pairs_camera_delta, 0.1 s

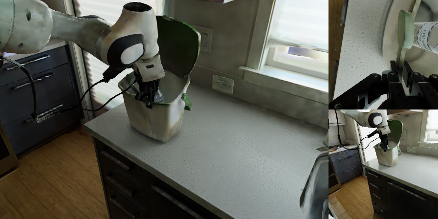R -49 -22 860, 4 68 73, 44 -67 60, 10. Camera 638, 0 -84 -55

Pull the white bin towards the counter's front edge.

position x=-10 y=+1 z=-9 rotation rx=+0.0 ry=-0.4 rz=+0.8 grip=-10
